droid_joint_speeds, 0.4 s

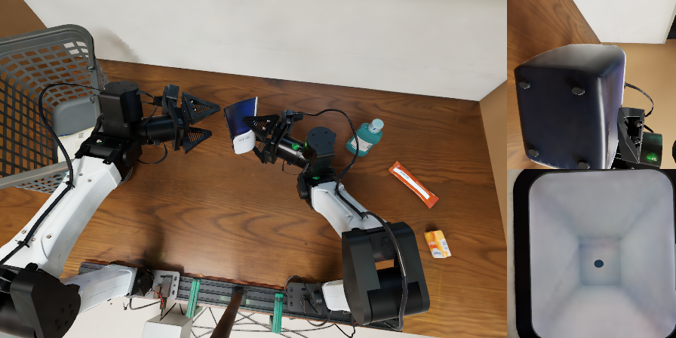R joints 14 96 45 47 -51 90, 380 -12 240, 41 91 -5, -4 -4 -100, 88. L joints -6 83 63 -13 53 -62, 371 77 285, 43 -84 -33, 12 -31 94, 96. Camera 66 -46 800, 36 2 -93, 8 -100 1

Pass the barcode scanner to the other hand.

[0.00, 0.00, 0.00, 0.02, 0.00, 0.01, 0.28, -0.01, 0.00, 0.01, -0.02, 0.00, 0.00, 0.00]
